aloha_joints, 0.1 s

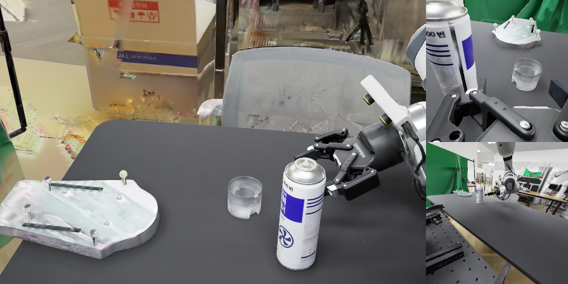R joints -2 58 2 -83 59 94 36, 588 229 86, -35 87 -36, 93 37 0, 84. Camera -153 218 617, 82 18 -54, 22 -98 0
[-0.026, 1.009, 0.039, -1.441, 1.030, 1.638, 0.628, 1.00]

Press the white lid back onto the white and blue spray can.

[-0.019, 1.032, 0.054, -1.435, 1.091, 1.710, 0.645, 1.00]
